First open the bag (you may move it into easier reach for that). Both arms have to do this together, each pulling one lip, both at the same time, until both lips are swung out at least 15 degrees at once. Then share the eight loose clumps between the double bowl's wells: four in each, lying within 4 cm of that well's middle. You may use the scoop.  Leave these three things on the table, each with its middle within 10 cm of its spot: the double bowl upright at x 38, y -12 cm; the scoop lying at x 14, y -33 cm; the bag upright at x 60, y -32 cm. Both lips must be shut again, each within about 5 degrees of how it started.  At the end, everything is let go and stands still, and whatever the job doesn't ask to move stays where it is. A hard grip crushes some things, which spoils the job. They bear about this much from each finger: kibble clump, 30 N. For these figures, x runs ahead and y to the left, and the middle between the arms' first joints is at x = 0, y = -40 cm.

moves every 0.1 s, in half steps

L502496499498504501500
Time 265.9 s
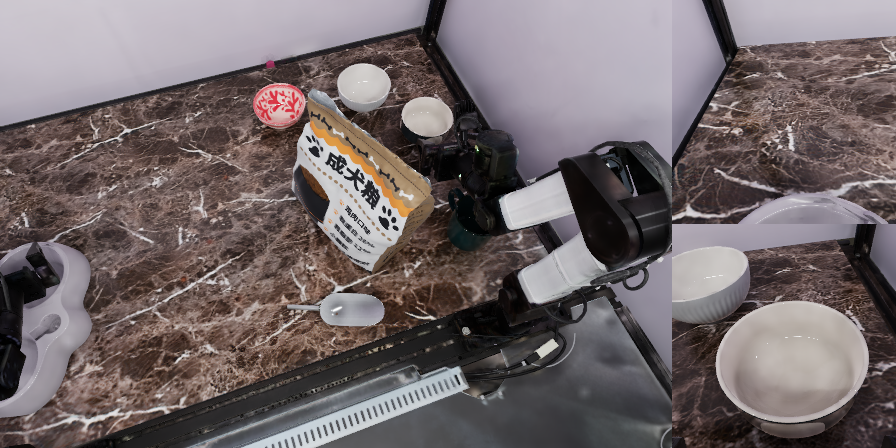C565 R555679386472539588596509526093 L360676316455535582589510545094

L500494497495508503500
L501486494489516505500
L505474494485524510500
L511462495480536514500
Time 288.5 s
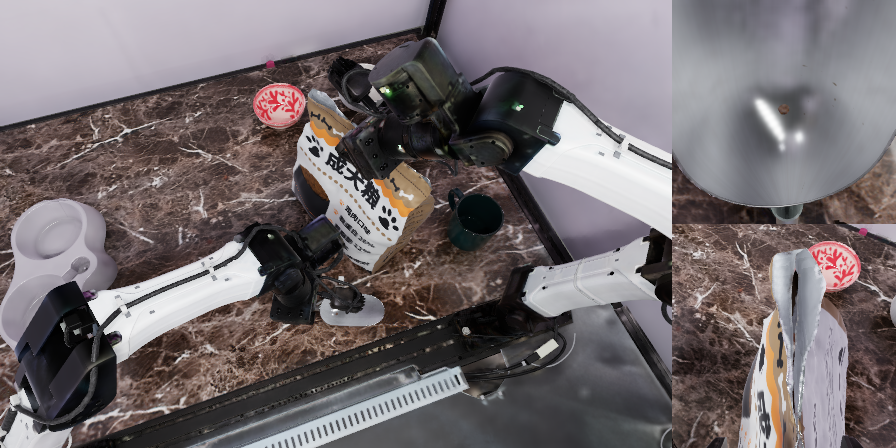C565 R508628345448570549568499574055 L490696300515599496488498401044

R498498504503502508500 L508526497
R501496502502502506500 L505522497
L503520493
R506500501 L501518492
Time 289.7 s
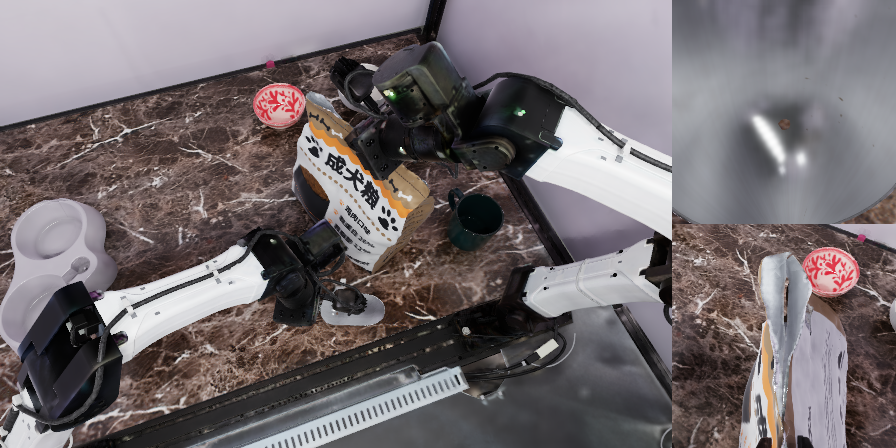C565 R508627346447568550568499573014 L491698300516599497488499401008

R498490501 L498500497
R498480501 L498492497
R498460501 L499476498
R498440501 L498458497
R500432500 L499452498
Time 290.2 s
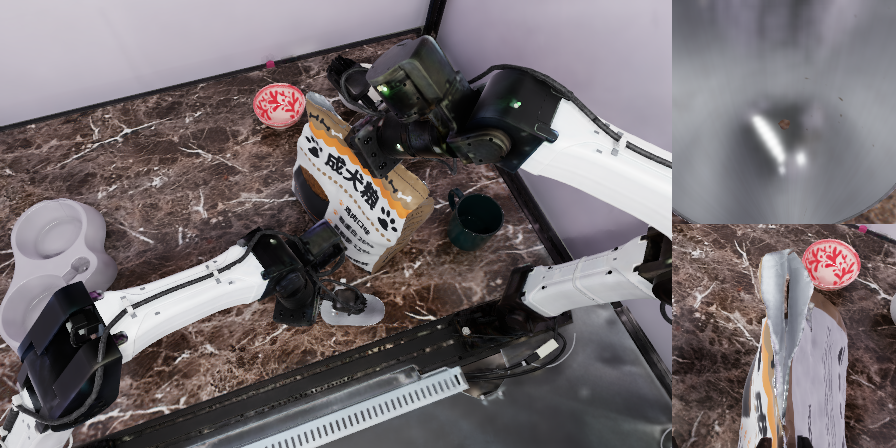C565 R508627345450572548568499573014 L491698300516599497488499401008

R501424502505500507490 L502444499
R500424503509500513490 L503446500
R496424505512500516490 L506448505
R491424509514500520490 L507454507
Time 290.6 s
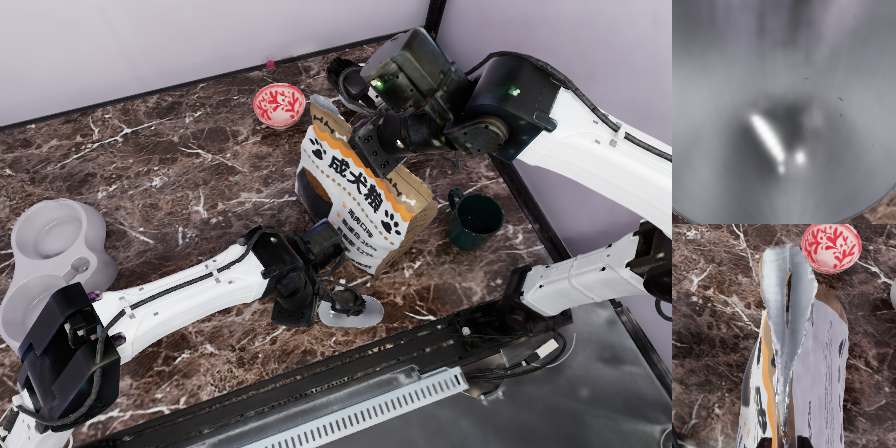C565 R509627344454576545568498573013 L490697299514599496488497401008

R488424511515500521490 L507454507
R488424511515500521490 L510454508504500495492
R486424512516500523490 L510458508504500495492
R486424512516500523490 L506466505
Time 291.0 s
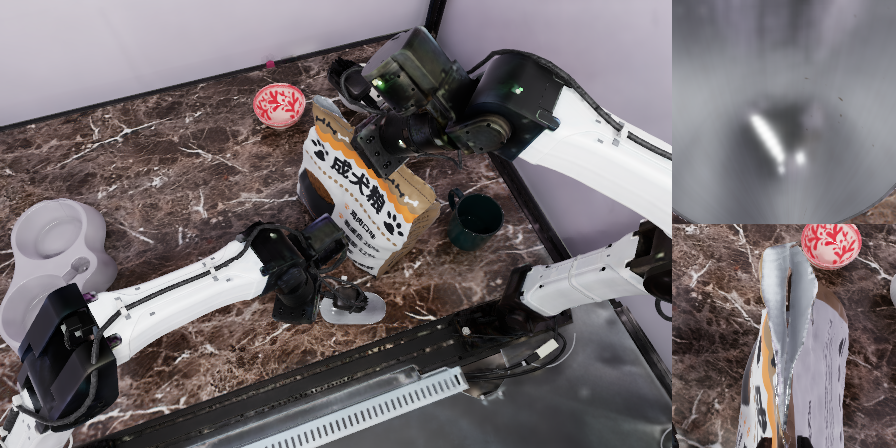C565 R510627344455577544568498573013 L491694300515599496488498401008

R483426514516500523490 L501478502
R482430515517500525490 L500484500
R480436517516500523490 L501486502
R480450517515500521490 L504490502
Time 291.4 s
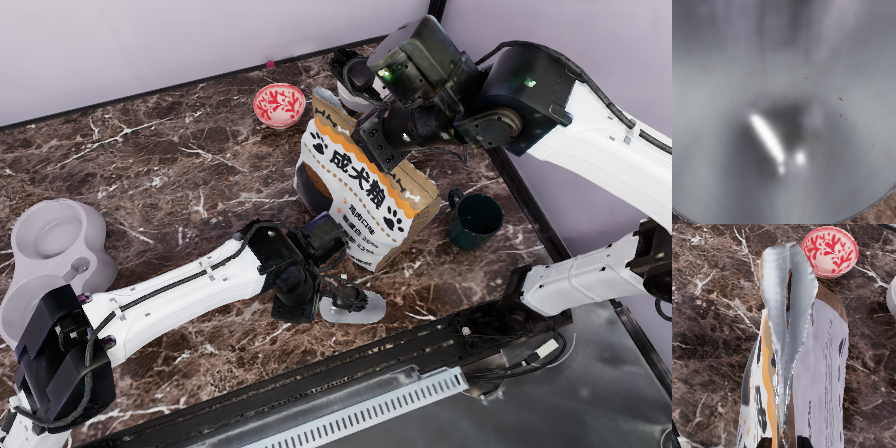C565 R510623344452575546568499573013 L491692300515599496488498401008

R483460514513500518490 L504494502
R485466513510500515490
R488470511509502513490 L501504502
R490474510508502511490 L501504502
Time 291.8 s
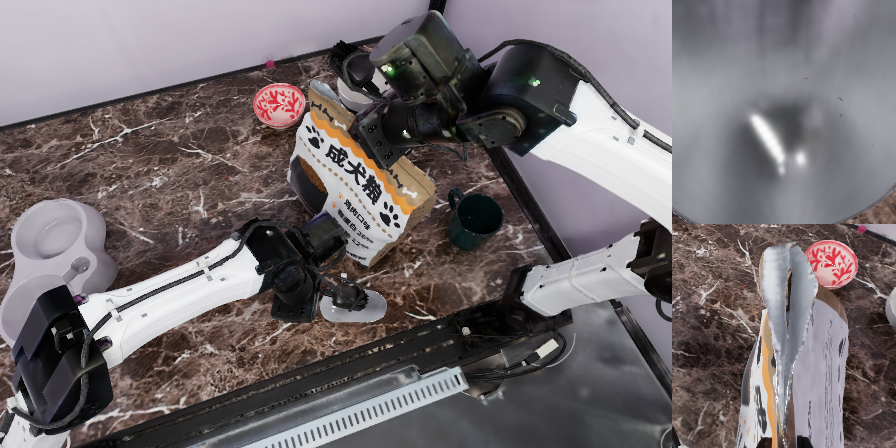C565 R509621344450573547567499574013 L491691300516599497488499401008

R491478509507502510490
R490480510507502510490
R490482510506502508490
R488484511506502508490
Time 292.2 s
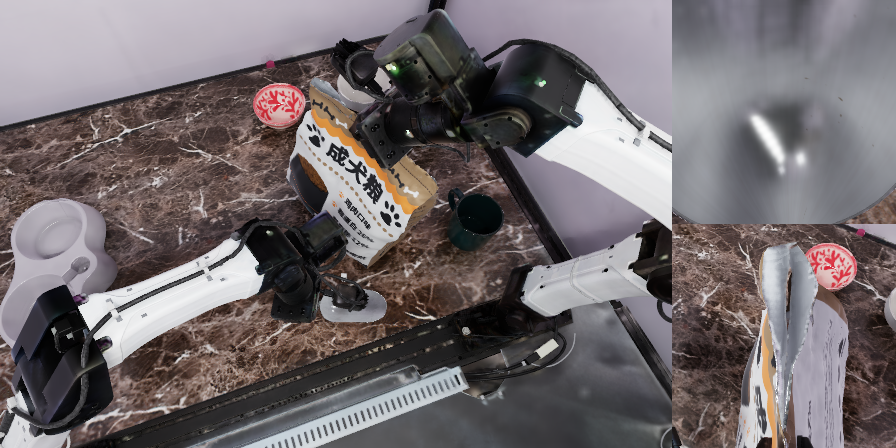C565 R509620344449572547567499574013 L491691300516599497488499401008

R488486511506502508490
R487486509506502508490
R487486509506502508490
R487486509504500509490
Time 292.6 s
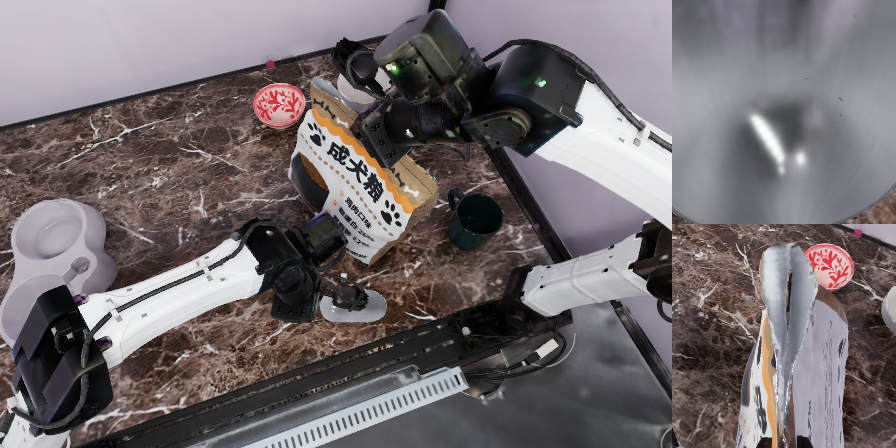C565 R509620345450572548568498573013 L491691300516599497488499401008

R486486508504500509490
R485486506504500509490
R485486506504500509490
R485486506504500509490
R485486506504500509490 L488504494
R485486506504500509490 L476504490
R485486506504500509490 L449506480500498500492
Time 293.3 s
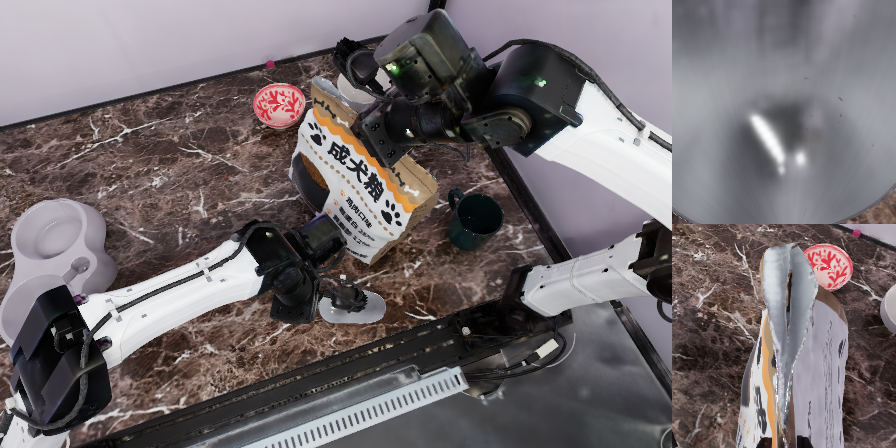C565 R510620345450572548568498573013 L489692299515599496488498401008

R486486508504500509490 L423502471
R486486508504500509490 L436494482
R486486508504500509490 L438490488504498495492
R485486506504500509490 L434496493505498494492
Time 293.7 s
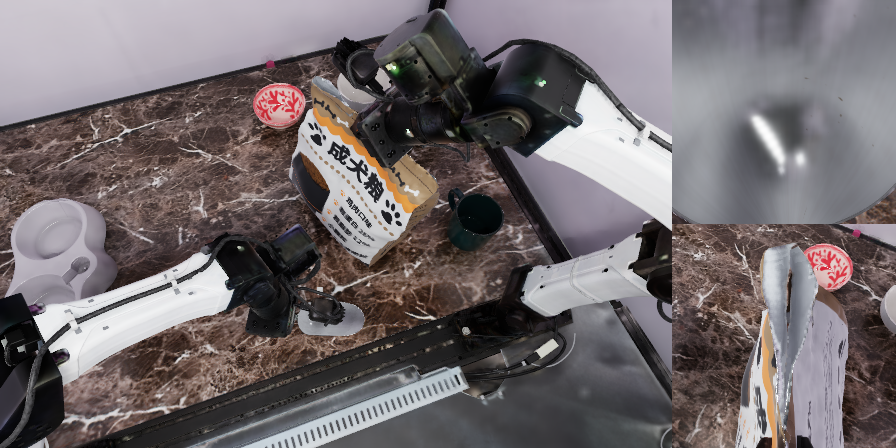C565 R510620345450572548568498573013 L480691294515599497490498401008

R485486506504500509490 L413510478
R486486508504500509490 L430508481
R486486508504500509490 L435502484502500496492
R486486508504500509490 L435504484
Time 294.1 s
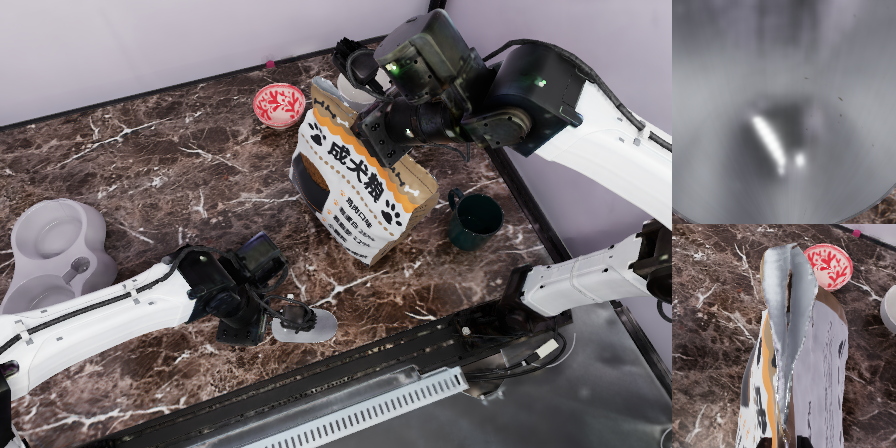C565 R510620345450572548568498573013 L469691290516599498491499400008

R485486506504500509490 L413512473
R485486506504500509490 L429508476
R486486508504500509490 L432508480500500497492
R486486508504500509490 L432510477
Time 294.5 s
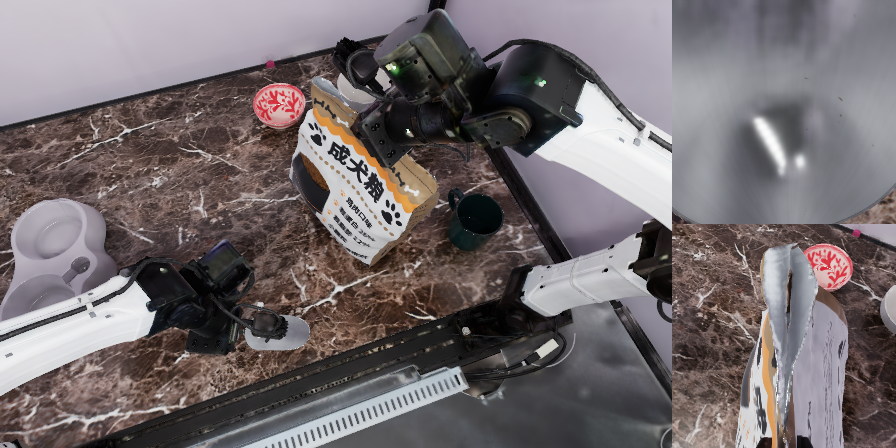C565 R510620345450572548568498573013 L458691287516599499493500400008

R486486508504500509490 L414516465
R485486506504500509490 L432512472
R485486506504500509490 L434516476
R486486508504500509490 L433524471499502498492
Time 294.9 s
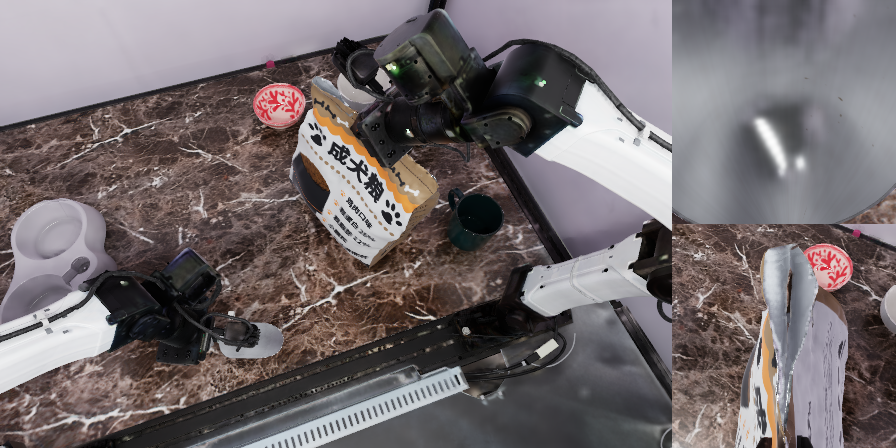C565 R510620345450572548568498573013 L448692284516599500494501400008

R486486508504500509490 L438530468
R486486508504500509490 L445530470
R485486506504500509490 L460528482
R485486506504500509490 L471530484
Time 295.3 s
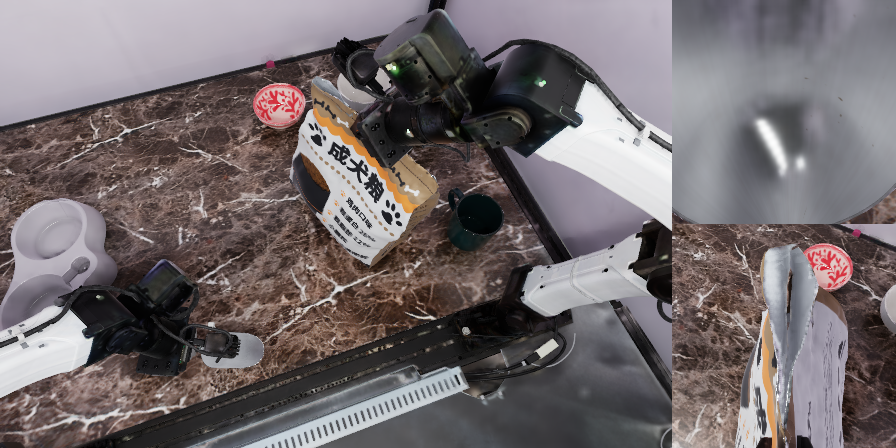C565 R510620345450572548568498573013 L440695280516599500494501400008

R486486508504500509490 L480528485494504499492
R486484508504500509490 L492520489494504499492
R486482508504500509490 L493516490
R483482507504500509490 L492516486493502500522
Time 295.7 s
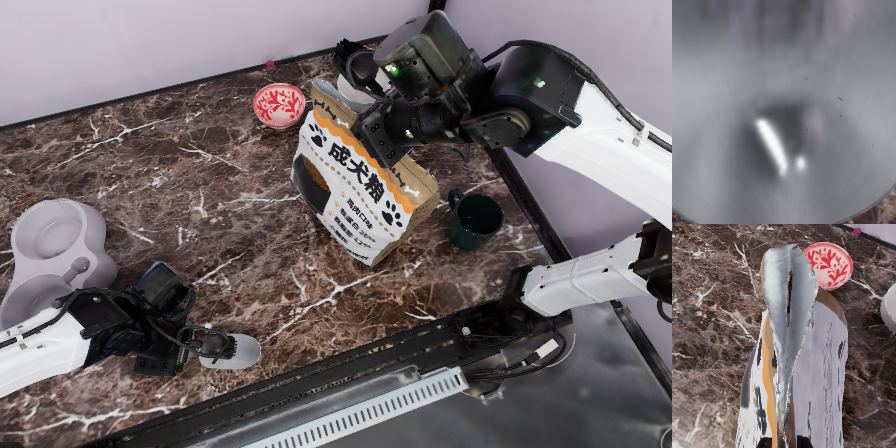C565 R510621345450572548568498573013 L439695281516599501494502400009

R484482509505500511490 L490516485493502500522
R484482509504500509490 L490516485493502500520
R484482509504500509490 L490518485493502500500
R485482506504500509490 L488516484493502500500
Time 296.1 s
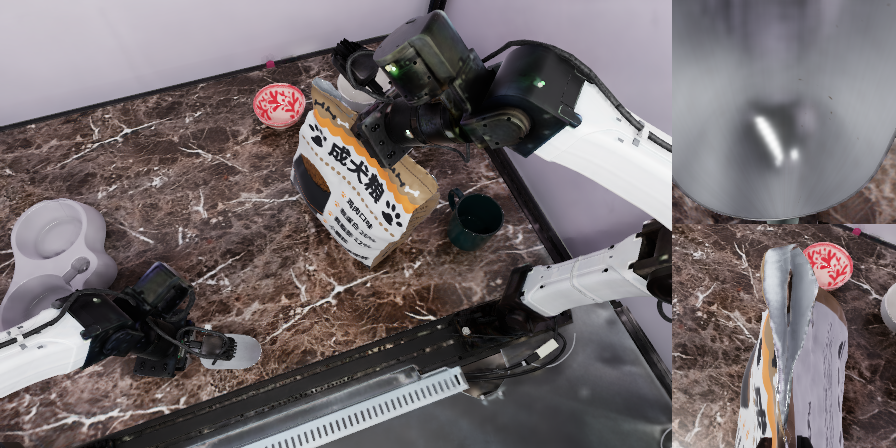C565 R510621345450572548568498573013 L439696280517599500493501400029

R485482506504500509490 L491514487494500502500
R486482508504500509490 L494508492
R486482508504500509490 L498492497
R486482508504500509490 L499478498
R474480501505496511490 L497450500
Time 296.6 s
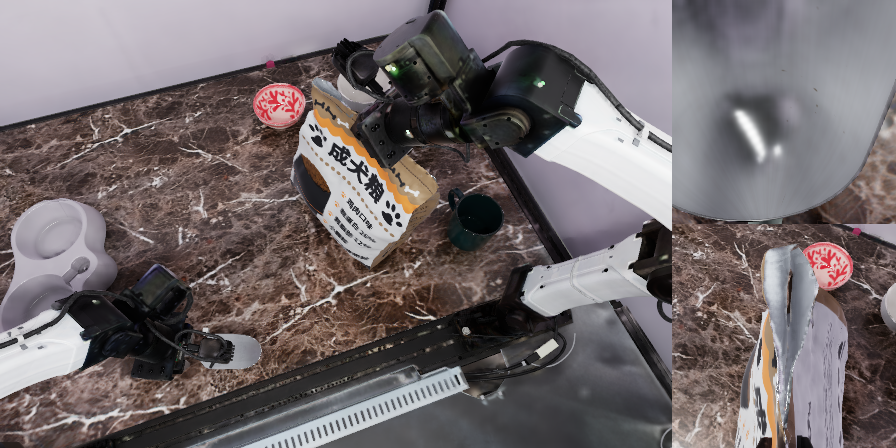C565 R510621345450572548568498573013 L438697278517599498493499400029

R465480495505494511490 L497420502
R463478497505494511490 L499418508
R448476488505490511490 L493408507505500497500
R433474481506486513490 L481410501
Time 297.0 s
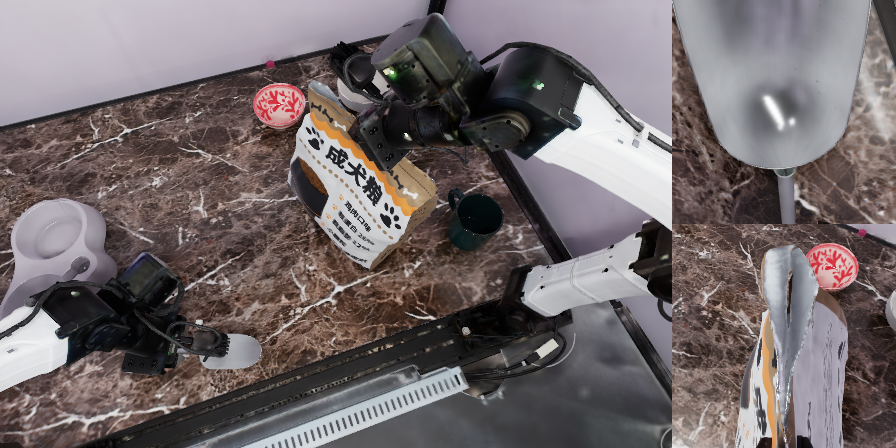C565 R508621343449572547566498575013 L438687280518598500493501400029

R418472477506484513490 L474400498501500502500
R429472486506488513490 L483416500
R420468483508488514490 L479416498
R413464478509486516490 L469418495501502502500
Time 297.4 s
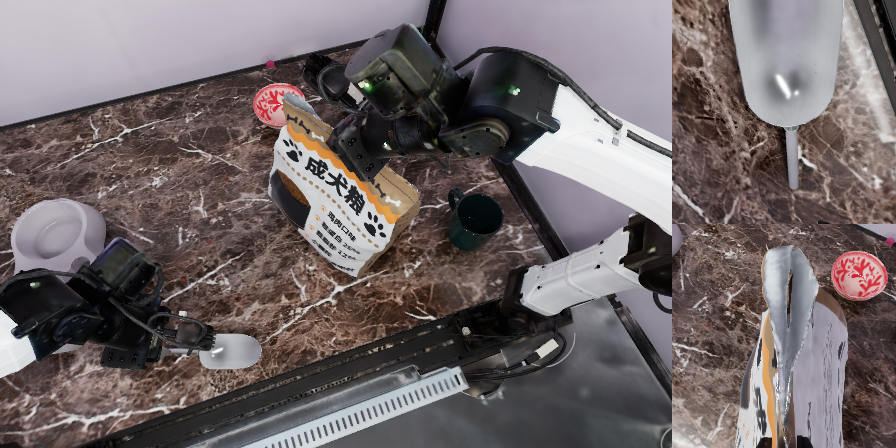C565 R500620338445572543560499580013 L436676281519598501493503400029

R400462470510480515490 L464404501503500500500
R412464476509484516490 L471418501
R409464476509484516490 L472416498504502499500
R408460474508482519490 L468416493503504500500
